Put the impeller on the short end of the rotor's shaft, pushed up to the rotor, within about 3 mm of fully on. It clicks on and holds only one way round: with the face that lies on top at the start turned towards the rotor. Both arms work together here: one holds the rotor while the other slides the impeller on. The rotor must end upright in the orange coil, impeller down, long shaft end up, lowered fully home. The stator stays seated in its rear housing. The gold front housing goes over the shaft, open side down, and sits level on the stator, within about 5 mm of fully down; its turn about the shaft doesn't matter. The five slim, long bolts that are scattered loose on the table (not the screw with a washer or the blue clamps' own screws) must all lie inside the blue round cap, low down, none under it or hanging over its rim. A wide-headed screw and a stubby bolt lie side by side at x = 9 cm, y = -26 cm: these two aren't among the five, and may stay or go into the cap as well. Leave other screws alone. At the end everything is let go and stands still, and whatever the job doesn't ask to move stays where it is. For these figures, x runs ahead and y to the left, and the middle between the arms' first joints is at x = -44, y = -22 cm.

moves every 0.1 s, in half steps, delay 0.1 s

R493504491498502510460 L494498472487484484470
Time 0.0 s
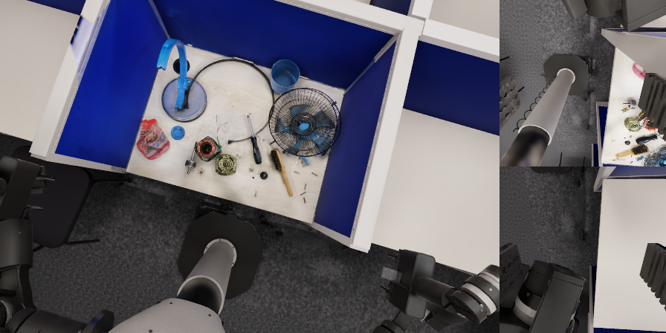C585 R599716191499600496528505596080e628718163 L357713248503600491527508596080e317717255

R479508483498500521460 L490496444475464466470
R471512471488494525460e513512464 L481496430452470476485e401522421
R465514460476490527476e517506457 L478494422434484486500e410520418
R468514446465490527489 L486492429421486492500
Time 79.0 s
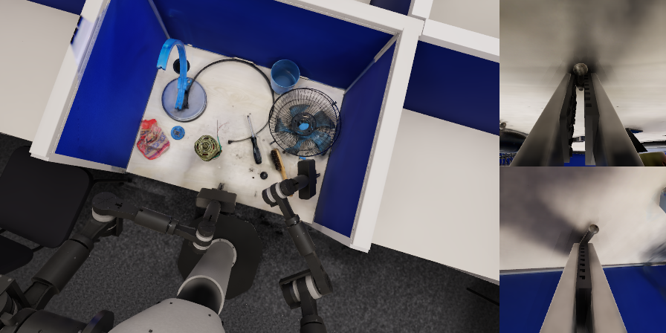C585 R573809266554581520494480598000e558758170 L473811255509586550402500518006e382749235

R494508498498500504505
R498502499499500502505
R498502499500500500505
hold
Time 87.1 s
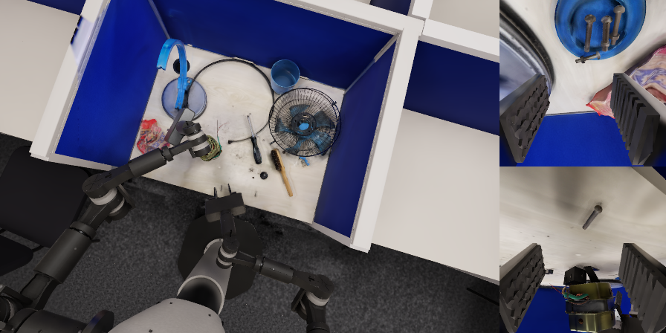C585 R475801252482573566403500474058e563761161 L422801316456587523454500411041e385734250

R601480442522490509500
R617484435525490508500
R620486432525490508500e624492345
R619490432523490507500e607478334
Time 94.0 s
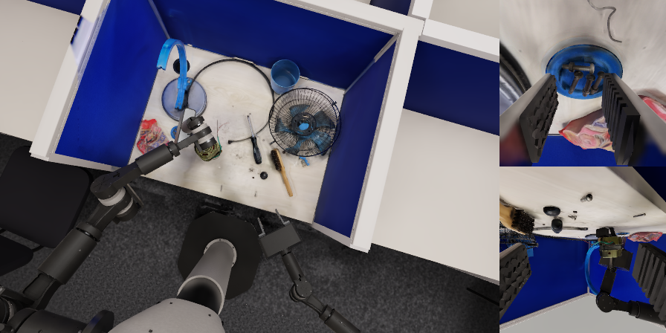C585 R518791226461540583410501457070e607754105 L428805311461591509478500403031e390732249

L478458443506544479500
L480460423509558473500
L503470404511566479500
L518484397515568485500
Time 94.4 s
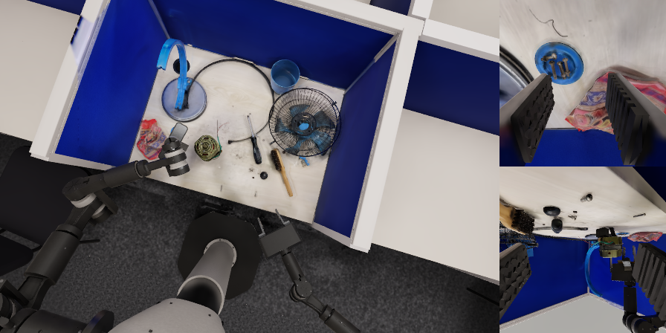C585 R518791226461540583410501457070e607754105 L426794298482595525446512417035e364743246

L548498394517568494500
L563508398518566503500
L586514406515560511500
L600516413515556515500
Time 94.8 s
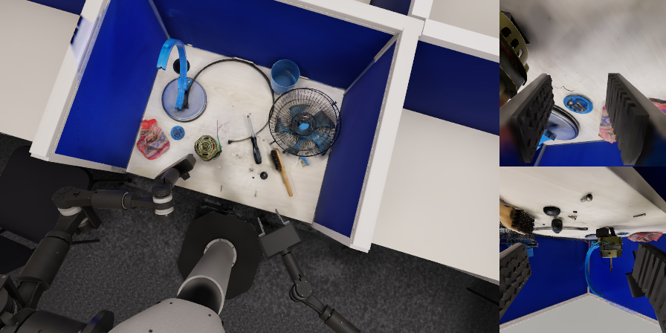C585 R518791226461540583410501457070e607754105 L437793277502591542413522456035e355749240

L612522422511552520500
L609530428510546523500e608500490
L606526437508540523500e606498483
L596526440504534521500
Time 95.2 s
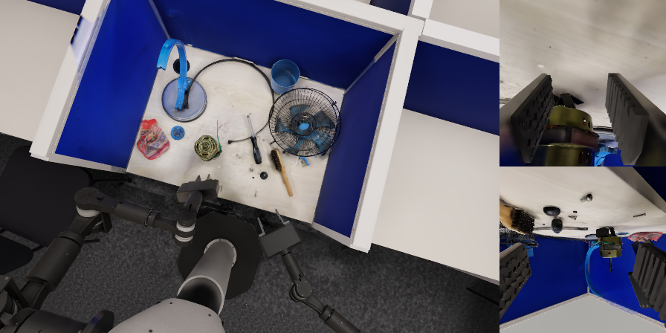C585 R518791226461540583410501457070e607754105 L459799261505588548401509493035e371749239

L569516459503524514500
L544508477503514508500
L522504489501506503500
L506500496
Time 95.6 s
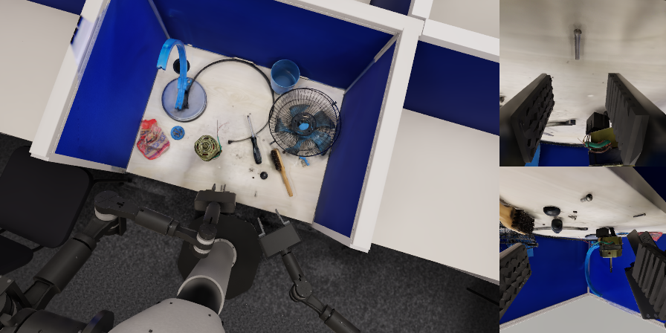C585 R518791226461540583410501457070e607754105 L471802254504587550400500508035e385747236

hold
hold
L499512502502502501487
L496526505501506503487
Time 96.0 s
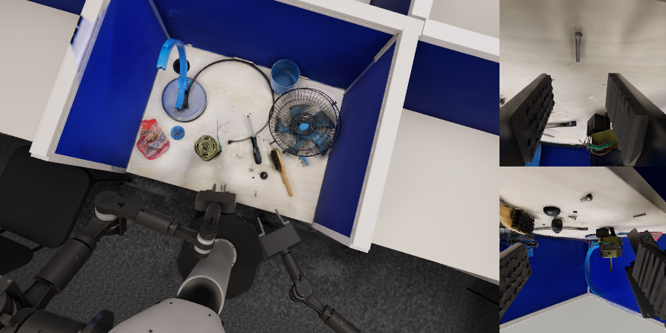C585 R518791226461540583410501457070e607754105 L472803254504587550400500509031e385747236

L497534503499508502495
L500538504500508500500
L498530504
L497518501
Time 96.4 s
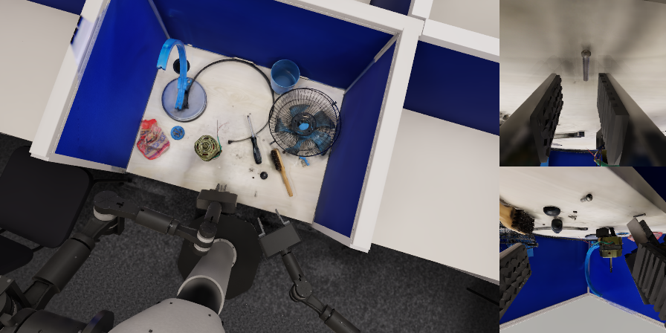C585 R518791226461540583410501457070e607754105 L473809254507587549401500515023e384748236

L498510499
L498506499
L498504499500500500477
L500502500500500500477
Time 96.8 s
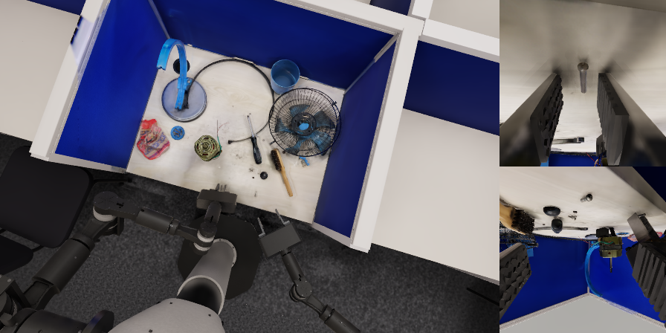C585 R518791226461540583410501457070e607754105 L473811254507587549401500515023e383748236

L499500502500500500493
hold
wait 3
L500488500
L501476503
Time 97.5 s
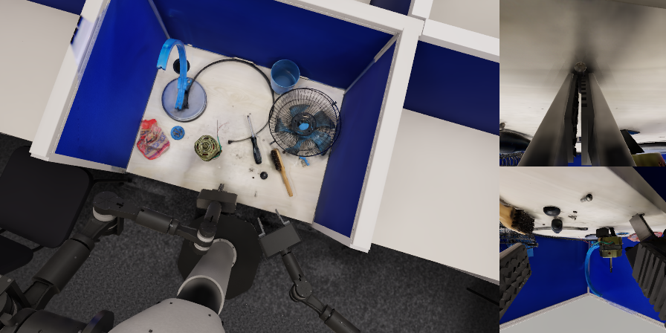C585 R518791226461540583410501457070e607754105 L473811254507587550401500515003e383748236

L488466513500494496498
L472458521500488489498
L441464534498476484498
L416472546495468481498
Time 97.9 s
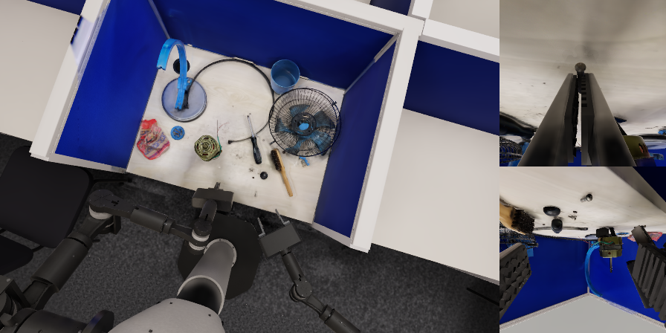C585 R518791226461540583410501457070e607754105 L468804257508587549400505508003e378748238

L400478561492462477498
L393482571490456477498
L391490581489450485498
L393494588489448491498
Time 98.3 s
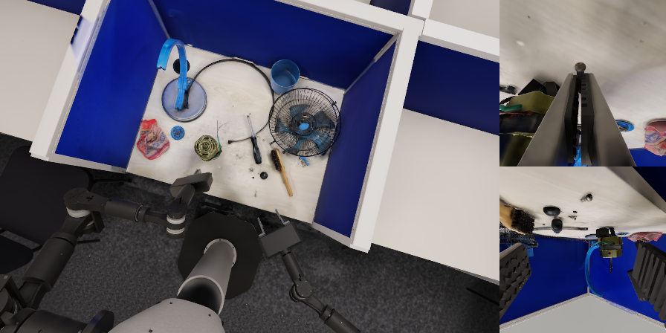C585 R518791226461540583410501457070e607754105 L448798271508588547405520478003e359750239

L411492596488446497498e481498503
L424492601488442504498e514490512
L442504604490440513498
L457510610492440520498
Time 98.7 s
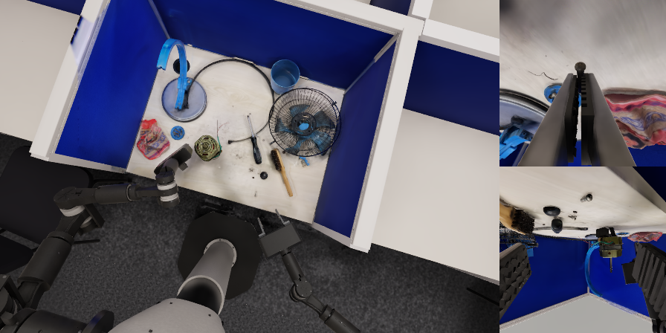C585 R518791226461540583410501457070e607754105 L428799291488592538423515438003e357748241

L474516600496446524498
L491520585498456527498
L502522553499472519498
L502520531502484512498
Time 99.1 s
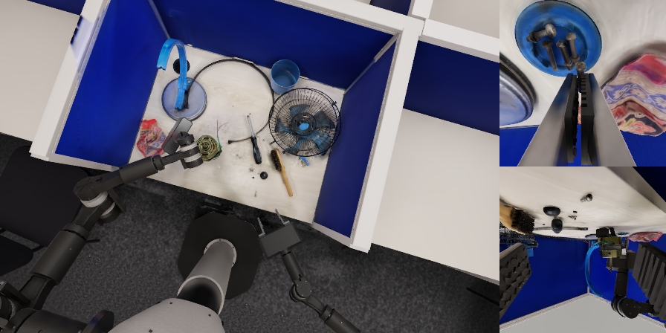C585 R518791226461540583410501457070e607754105 L421804309461589525448502414003e375740247

L506516511500494504498
L503514497
L500510496
hold
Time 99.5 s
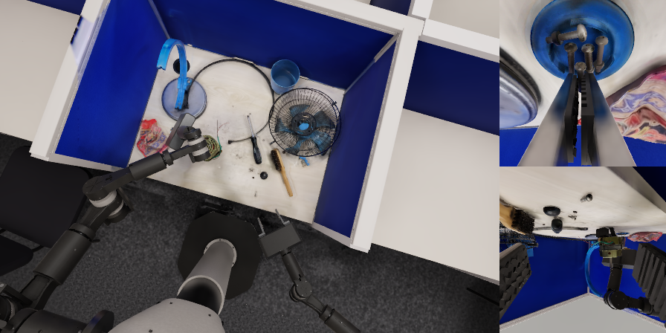C585 R518791226461540583410501457070e607754105 L422807313456587523454500411003e384737248

hold
hold
hold
L500498500500500500514
L500498500500500500509
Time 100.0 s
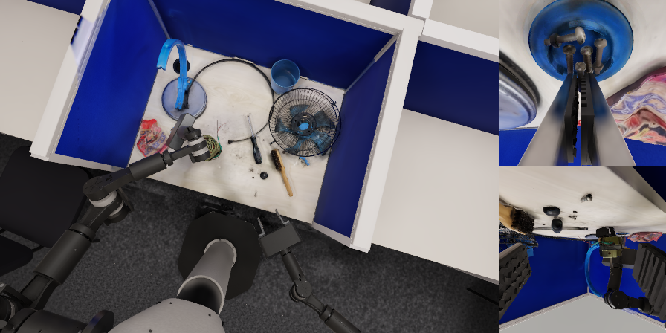C585 R518791226461540583410501457070e607754105 L422807313456587523454500411006e384737248

L498488504
L496478505
L497460503500500500540
L500446500500500500540
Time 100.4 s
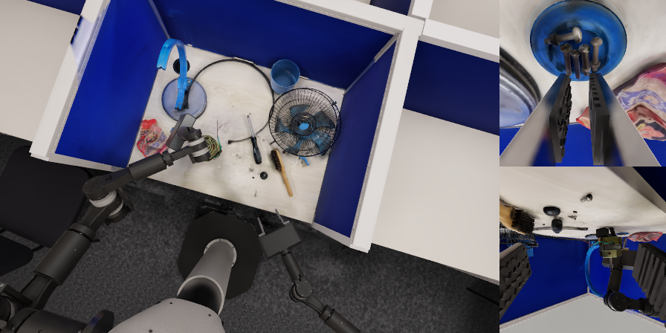C585 R518791226461540583410501457070e607754105 L422805312455587523454500411020e383737248

L500440500500500500532
L498440499500500500512
L500454500
L500470500
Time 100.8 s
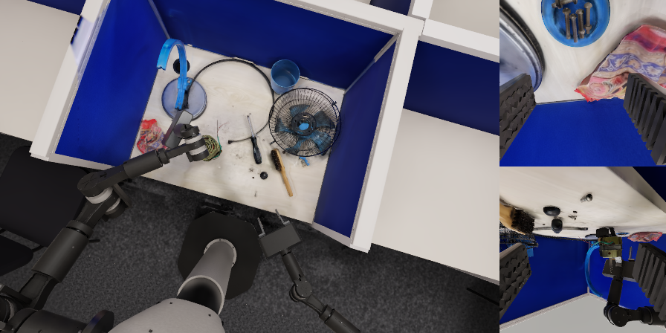C585 R518791226461540583410501457070e607754105 L422793311455587522455499411060e382734251

L500484500
L502496501
hold
hold
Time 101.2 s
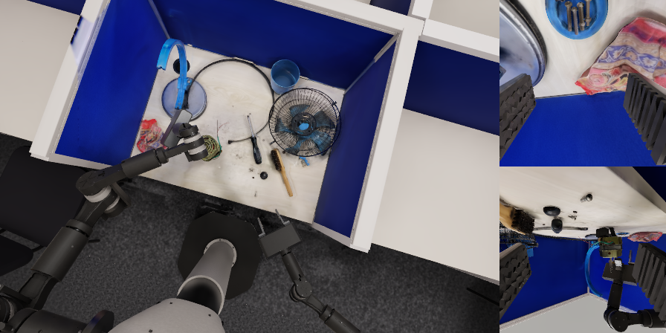C585 R518791226461540583410501457070e607754105 L422790311455587522455500411060e381733252

hold
hold
hold
hold
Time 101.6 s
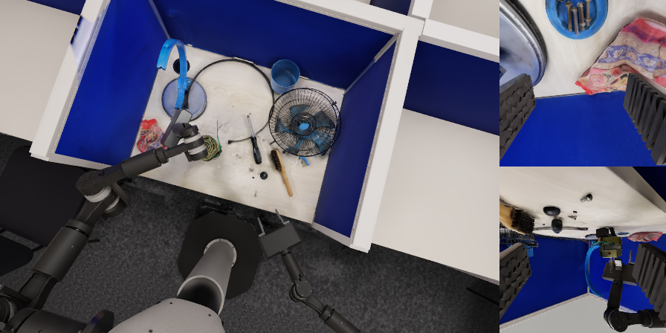C585 R518791226461540583410501457070e607754105 L422790311455587522455500411060e381733252

hold
hold
hold
hold
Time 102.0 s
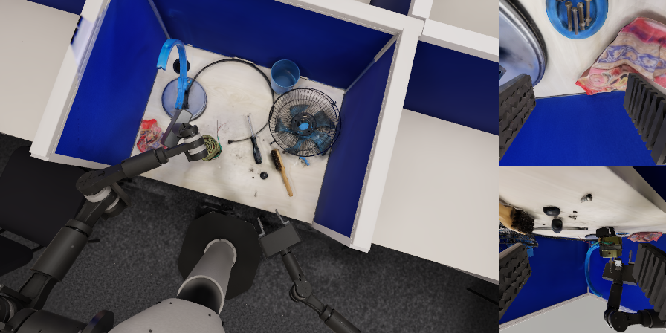C585 R518791226461540583410501457070e607754105 L422790311455587522455500411060e381733252

hold
hold
hold
hold
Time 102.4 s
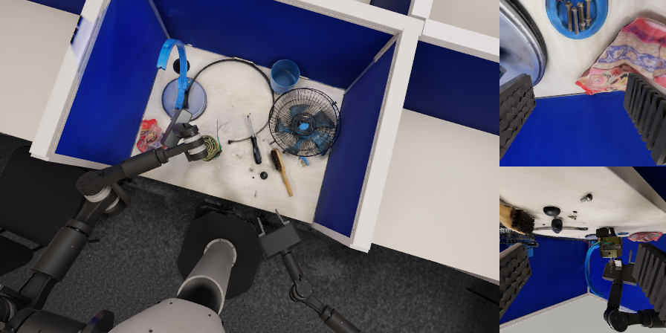C585 R518791226461540583410501457070e607754105 L422790311455587522455500411060e381733252

done
